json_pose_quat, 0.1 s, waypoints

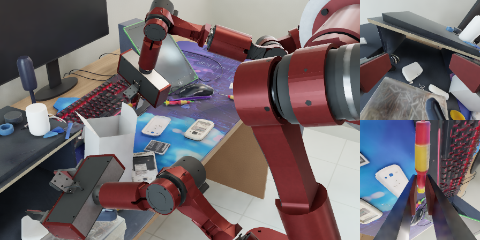R 588 -33 97, 39 -19 -90, 90 -14 42, 11. L 467 432 147, 93 3 -38, 14 -95 28, 92. Camera -88 859 716, 44 -73 -52, -86 -51 0
{"right": {"position": [0.588, -0.033, 0.097], "rotation": [0.202, 0.750, 0.623, 0.090], "gripper": 0.011}, "left": {"position": [0.467, 0.432, 0.147], "rotation": [0.076, 0.819, 0.138, 0.552], "gripper": 0.092}}

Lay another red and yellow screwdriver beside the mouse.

{"right": {"rotation": [0.204, 0.747, 0.627, 0.086], "gripper": 0.000}, "left": {"position": [0.468, 0.433, 0.150]}}
